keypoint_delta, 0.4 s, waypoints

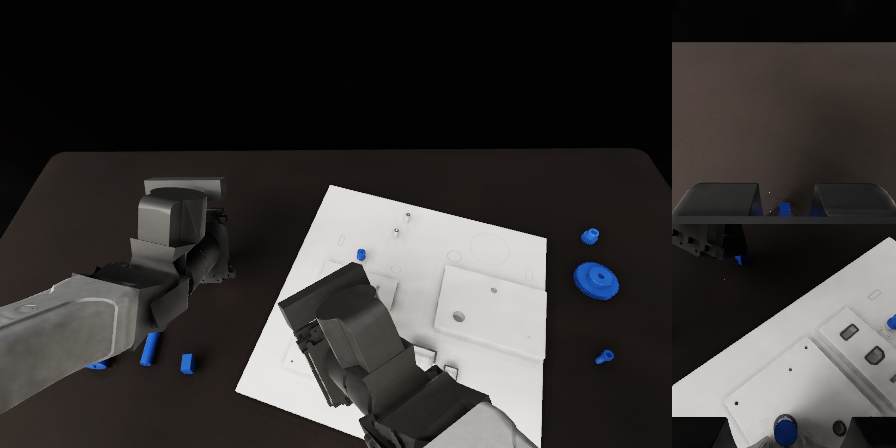R -2 532 164, -36 73 58, 84 0 54, 28. L -185 533 330, -1 62 79, 100 0 1, 7. Camera 559, 0 80 59, 100 1 0

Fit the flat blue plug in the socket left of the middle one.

R495479506496484516488484511 L499450503500497502514497503
